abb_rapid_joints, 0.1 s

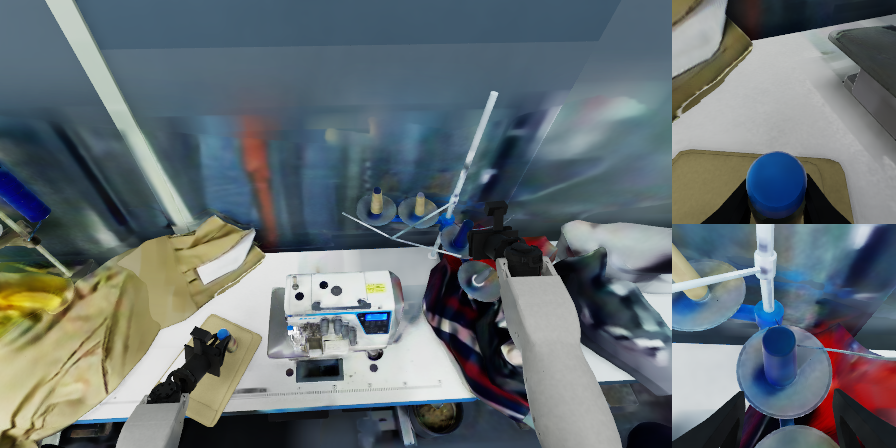R joints -8 -11 -2 88 -1 -40 7, 700 -319 333, 83 -2 -56, 4 -99 9, 54. L joints -8 21 1 -64 12 -11 27, 526 370 96, 86 -32 -41, -35 -94 0, 30. Torso joints -65. Base. Camera 157 60 1001, 66 0 -75, 0 -100 0
T_ROB_R: MoveAbsJ [-7.7,-10.7,-2.0,88.3,-1.1,-40.3,6.6], vmax, fine, tool0;
T_ROB_R: g_MoveTo 54.1;
T_ROB_L: MoveAbsJ [-7.9,20.6,0.6,-63.8,11.9,-10.8,26.8], vmax, fine, tool0;
T_ROB_L: g_MoveTo 29.9;
Set_torso [-65.0];
Set_base [0.0,0.0,0.0];

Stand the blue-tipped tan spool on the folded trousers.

T_ROB_R: MoveAbsJ [-7.7,-10.7,-1.9,88.1,-0.9,-40.3,6.6], vmax, fine, tool0;
T_ROB_R: g_MoveTo 55.0;
T_ROB_L: MoveAbsJ [-7.9,20.6,0.5,-63.8,11.7,-10.7,26.9], vmax, fine, tool0;
T_ROB_L: g_MoveTo 22.0;
Set_base [-0.1,0.0,0.0];
